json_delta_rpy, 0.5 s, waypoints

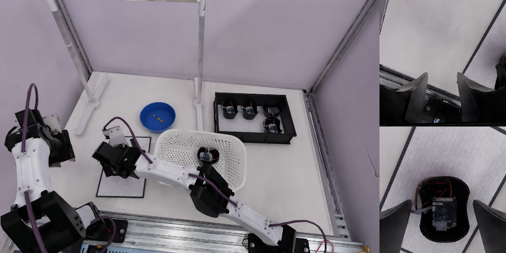R 243 266 50, 60 35 -72, 51 -86 1, 84. L 187 440 140, 36 19 -91, 46 -89 0, 42. Camera -128 1 874, 56 3 -83, 9 -100 3

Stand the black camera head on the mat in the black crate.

{"right": {"position": {"x": -2.6, "y": -1.3, "z": -9.5}, "rotation": {"roll": -1.2, "pitch": 1.0, "yaw": 0.5}, "grip": 0.98}, "left": {"position": {"x": 0.0, "y": -0.1, "z": 0.1}, "grip": 0.48}}
